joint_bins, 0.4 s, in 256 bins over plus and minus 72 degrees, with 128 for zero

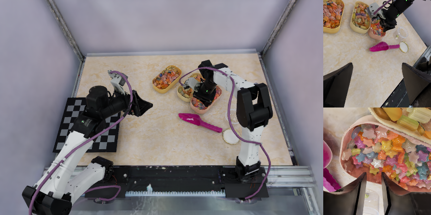R joints 19 116 89 -58 -8 -48, 362 -179 53, 3 18 -98, 92 -38 -4, 26. L joints -21 48 47 -18 27 -20, 240 125 273, 63 -72 -29, -57 -68 47, 86. Camera -171 20 953, 49 3 -87, 1 -100 -4

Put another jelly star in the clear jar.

128 128 128 128 128 128 77 128 128 128 128 128 128 255
